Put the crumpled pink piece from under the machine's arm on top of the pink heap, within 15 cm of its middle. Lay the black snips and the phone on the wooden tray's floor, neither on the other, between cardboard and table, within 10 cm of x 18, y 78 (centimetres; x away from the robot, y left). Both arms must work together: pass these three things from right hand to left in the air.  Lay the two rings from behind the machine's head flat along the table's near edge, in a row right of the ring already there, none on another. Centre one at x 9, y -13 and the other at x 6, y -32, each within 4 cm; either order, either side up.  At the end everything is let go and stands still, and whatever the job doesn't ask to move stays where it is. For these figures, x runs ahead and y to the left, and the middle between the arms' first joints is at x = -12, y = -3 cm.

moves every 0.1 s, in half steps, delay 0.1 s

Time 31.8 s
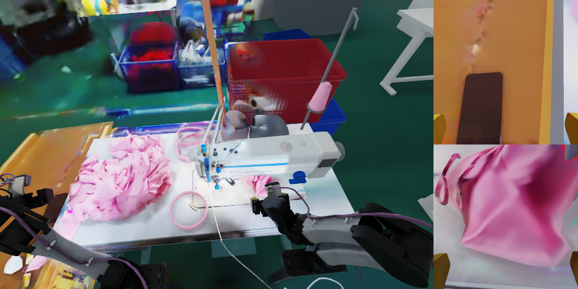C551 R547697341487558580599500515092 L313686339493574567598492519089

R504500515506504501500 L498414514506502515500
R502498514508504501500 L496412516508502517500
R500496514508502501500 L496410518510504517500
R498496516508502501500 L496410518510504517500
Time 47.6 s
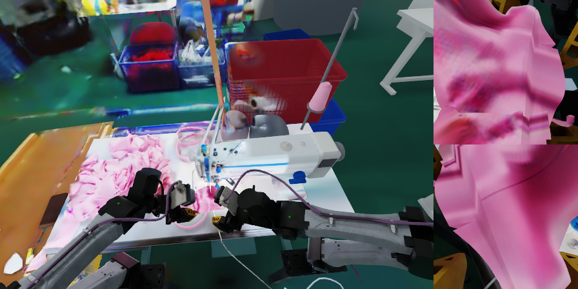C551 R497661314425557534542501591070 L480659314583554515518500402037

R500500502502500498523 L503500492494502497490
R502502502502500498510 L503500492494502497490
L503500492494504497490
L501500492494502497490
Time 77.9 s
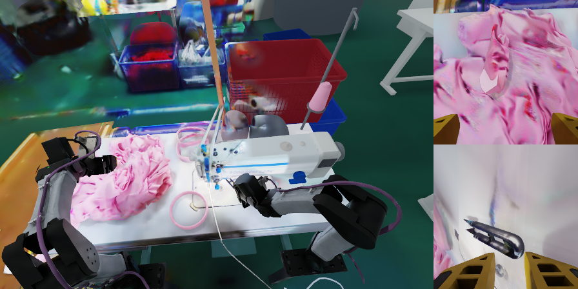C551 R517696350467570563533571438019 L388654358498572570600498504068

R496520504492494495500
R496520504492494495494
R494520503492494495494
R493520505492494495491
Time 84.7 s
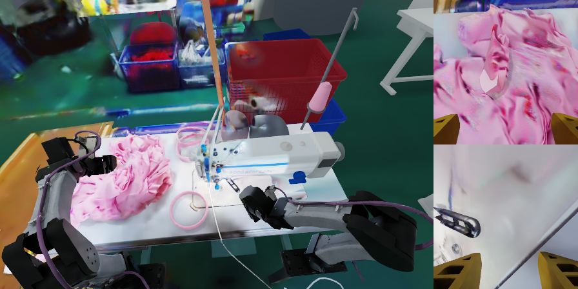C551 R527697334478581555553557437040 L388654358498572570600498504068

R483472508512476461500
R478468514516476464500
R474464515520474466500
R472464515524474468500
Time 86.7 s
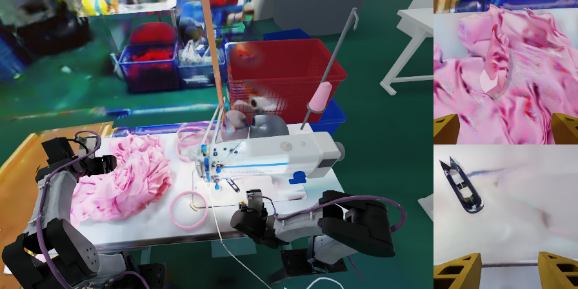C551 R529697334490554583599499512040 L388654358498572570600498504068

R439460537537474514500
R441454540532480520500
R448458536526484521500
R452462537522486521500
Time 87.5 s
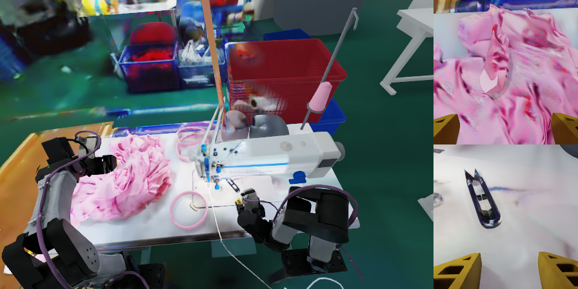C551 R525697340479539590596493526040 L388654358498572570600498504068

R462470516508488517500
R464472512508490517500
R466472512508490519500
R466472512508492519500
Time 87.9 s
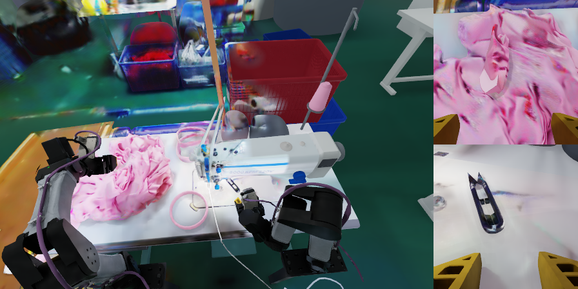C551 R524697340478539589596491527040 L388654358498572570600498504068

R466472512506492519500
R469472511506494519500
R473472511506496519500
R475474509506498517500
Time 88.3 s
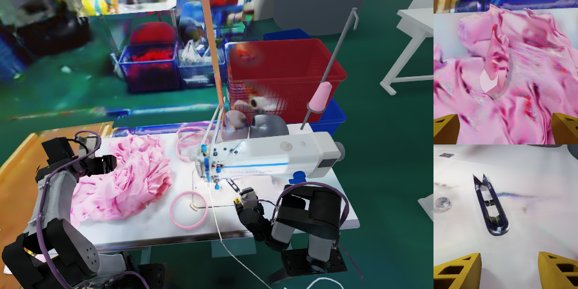C551 R522697341474538589595494530040 L388654358498572570600498504068

R481478510506500515500
R485484506505500511500
R492490503503500506500
R498494502
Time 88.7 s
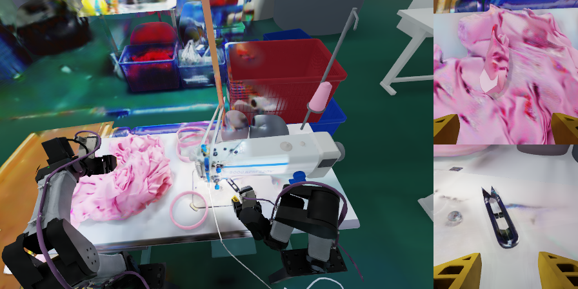C551 R520694342472534590595499531040 L388654358498572570600498504068

hold
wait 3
R499506506
R496510514
R494514519
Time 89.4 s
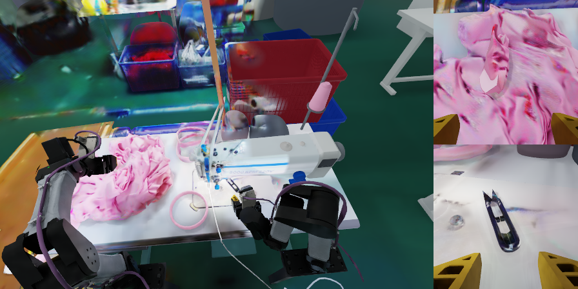C551 R520695343472534590595499530040 L388654358498572570600498504068

R490514521
R487510523
R487508523
R488506519
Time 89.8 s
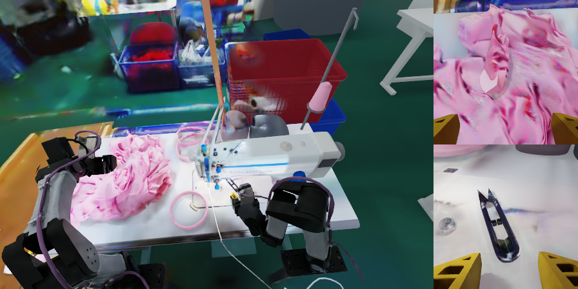C551 R519697347473534590596498529040 L388654358498572570600498504068

R488504515
R488504513
R490504515
R492506515
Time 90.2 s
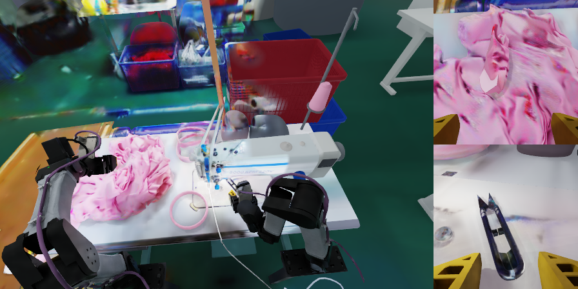C551 R517697350473534590596499529040 L388654358498572570600498504068

R493506511
R493504505
R496502502
hold
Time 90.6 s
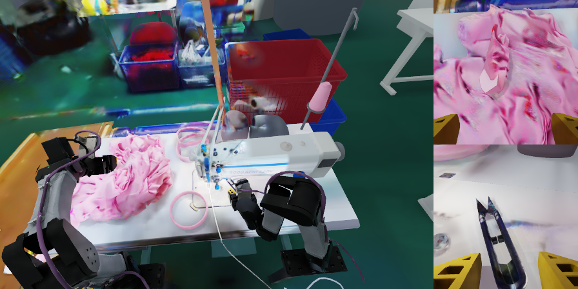C551 R517698351472534590595499530040 L388654358498572570600498504068

hold
R498502498500498500460
R498502498500498500460
R500502500500500500478
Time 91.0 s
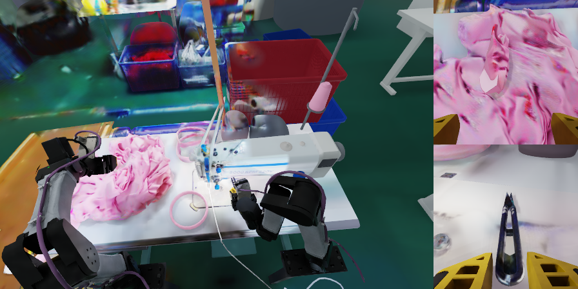C551 R517698351472534590595499530023 L388654358498572570600498504068

R500502498500500500478
R500502498500500500478
hold
hold
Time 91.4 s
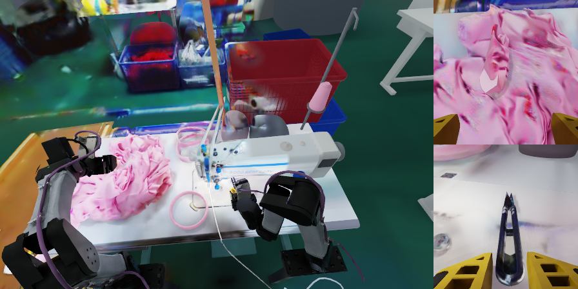C551 R517698351472534590595499530023 L388654358498572570600498504068

hold
hold
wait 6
R508498481 L526500485502516500483
R514496461 L553498472504532500483
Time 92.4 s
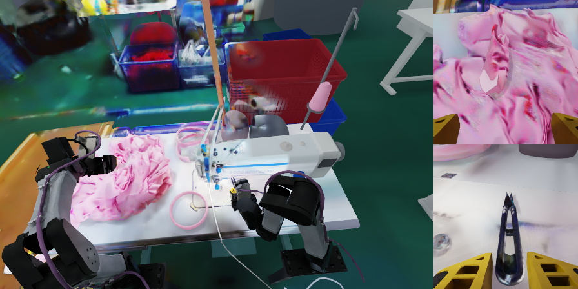C551 R517698351472534590595499530023 L388654358498572570600498504061

R523482438 L579498457504548498491
R529466423 L597496446506556499500
R519456420496498498490 L603496443506560497500
R506450426496494498490 L605500441505562494500
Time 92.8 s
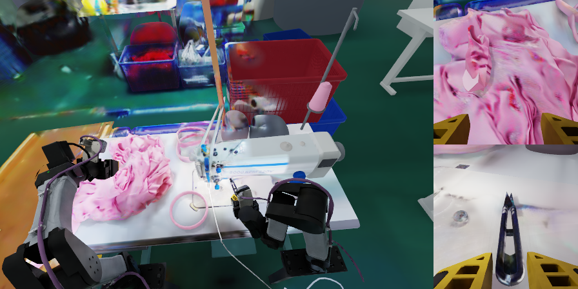C551 R517694340466534588593499536023 L398653353512569571599500483051

R512472451494498495490 L582504453501548494500
R506494450491492487490 L584506451501548492500
R498506445490486481490 L593508446501552492500
R479496433490474481490 L607506440501558490500
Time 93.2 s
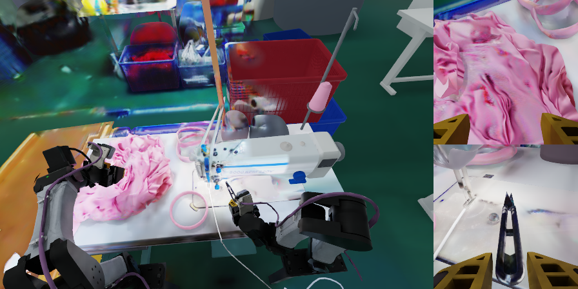C551 R513689331459536584590499544023 L407652348527568568593501463051

R467482434492466485490 L612502434503560490500
R460472447493460489490 L612502432503562488500
R453464454495452491490 L613504430501560488500
R450456460499446494490 L613504428499560488500
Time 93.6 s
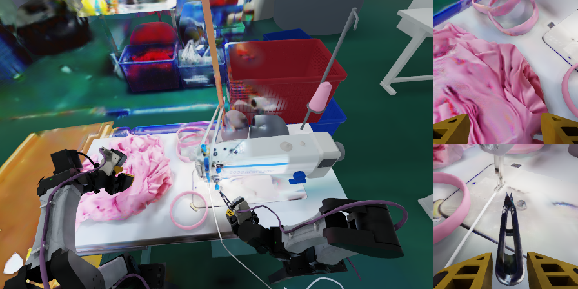C551 R508685322445541572579497562023 L422652341546567558577502437051

R448448464500442496490 L611504426500560486500
R447444470502440500490 L607502424500558486500
R449440474502440500490 L605502423498558484500
R449436472502438502490 L605500421498558484500
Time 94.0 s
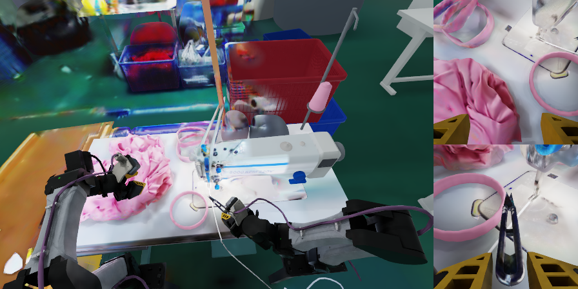C551 R501679320429542556561497579023 L435652334561565545557503418051

R449432470502436504490 L605500421496556483500
R449430470501434508490 L601500421496554483500
R453430469501432508490 L599500421494552483500
R465444468501448508490 L570498435494536485500
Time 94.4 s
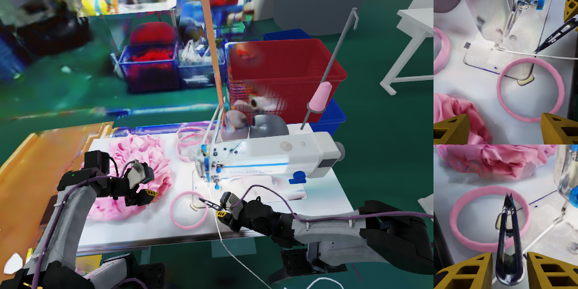C551 R495672319416541536539499592023 L449652327573563527532503405051

R468442466501450508490 L563498439492534485500
R471444469501454510490 L557498442491530487500
R474438479503456510490 L561498440489532487500
R480446482503466510490 L544498449489524487500
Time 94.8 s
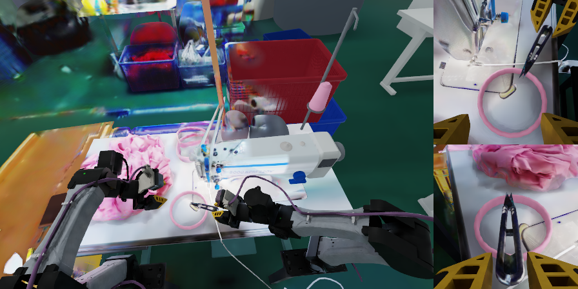C551 R491667317410539520522500598023 L457652322577562516518504402051

R482456480501470508490 L536500452487520487500
R486464480499472506490 L533500455487518488500
R485464486499474506490 L535502454487518488500
R487466490501478506490 L533502455485516488500
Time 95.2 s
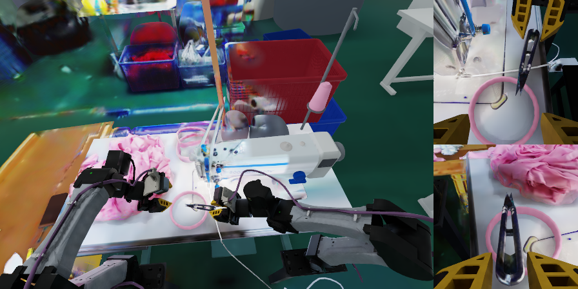C551 R490664316408537511512501599023 L461652320578561511510505401051

R489468489501478506490 L527502459485514488500
R491470489500480504490 L527502461485514490500
R491468491500482504490 L526502463485514490500
R489466491499482506490 L526502463485514490500
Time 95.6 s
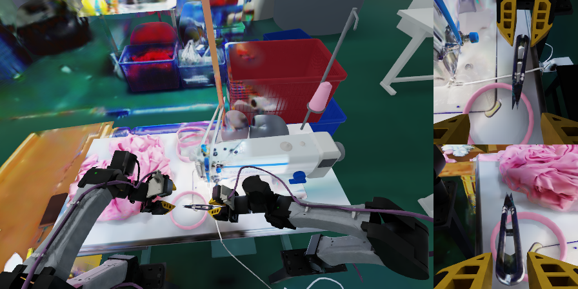C551 R488662315407536504505501600023 L464652318579561506504504400051

R493472491499484506490 L520502468485510490500
R495478491500488504490 L513502471487506490500
R497480492502492504490 L509502475487504490500
R497478494502492504490 L509502475487504490500
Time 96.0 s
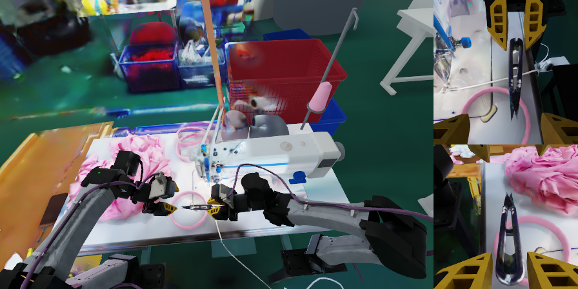C551 R488661315407536502502502600023 L465652317579561504502504400051

R496478496502494504490 L509502475487504490500
R496478496502494504490 L509502475487504490500
R498480498502496504490 L506502479489504493500
R500484498 L504500482491504495500
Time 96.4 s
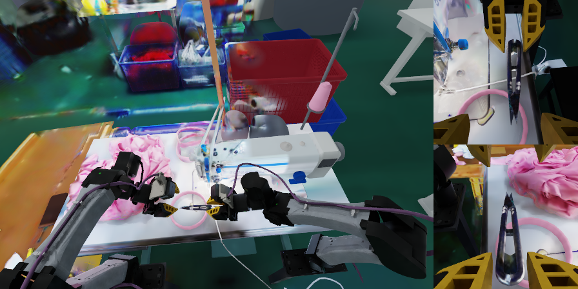C551 R487660314406535500500502600022 L465652316581559502502501400051

R502490498 L503500488492502497500
R502492498 L501502492
R502490500 L500502496
R500490500
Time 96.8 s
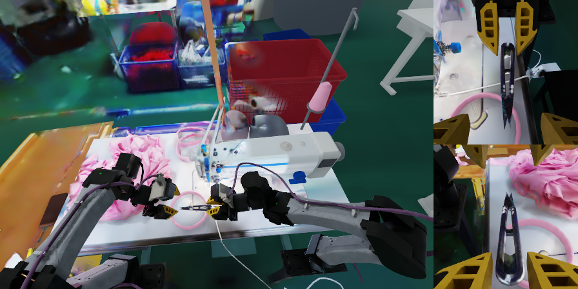C551 R487660314406535499500502600022 L466652314582557500501498400051

R500492500
R500496502
hold
hold
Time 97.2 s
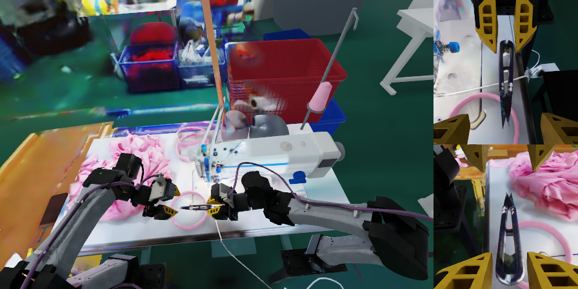C551 R488659314406534499500502600022 L466652314582557499500498400051

hold
L514520500
L528536499
L526532503
L526520515510494501500
L525510525514492502500
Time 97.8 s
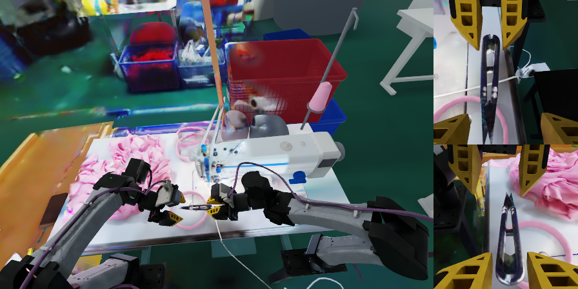C551 R488659314406534499500502600022 L470658311582557493498492400051

L528512521514494502500
L517508524514492504500
L515504528514490504500
L513500528514490504500
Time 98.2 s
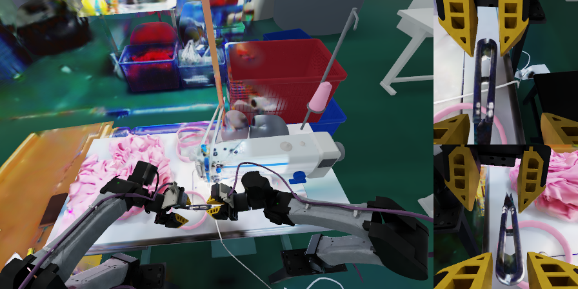C551 R488659314406534499500502600022 L475661310582557492497491400051

L513498524514492502500
L513498524514492502500
L513496524514492502500
L515494524514492504500
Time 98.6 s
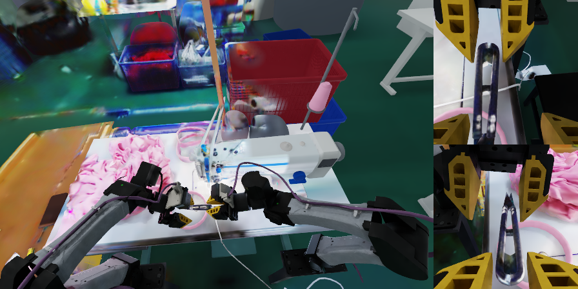C551 R488659314406534499500502600022 L477662310582557492497491400051

L511494523514492504500
L505492525514490502500
L501492524514490502500
L499492524514492502500
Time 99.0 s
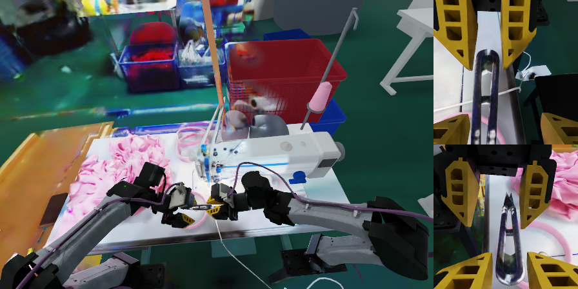C551 R488659314406534499500501600022 L478662310582557493498491400051

L499492524516492502500
L498492522516494502460
L498492518514494502460
L499494512508496501467
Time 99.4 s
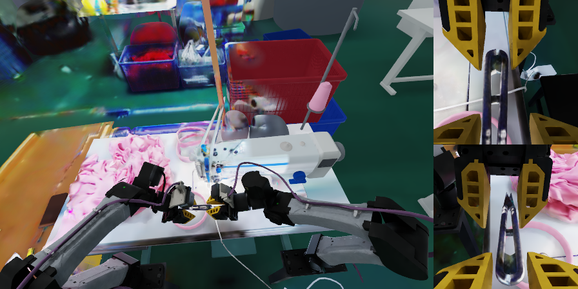C551 R487658313406533497497501600022 L478661312581558498500497400018

R501502506 L500496504502498500482
R502504504 L500498502500498500482
R502504504 L500498502500498500483
R502504504
R502504504
R502504504
R502504504
R502504504
R502504504
R502504504
R502504504
R502504504
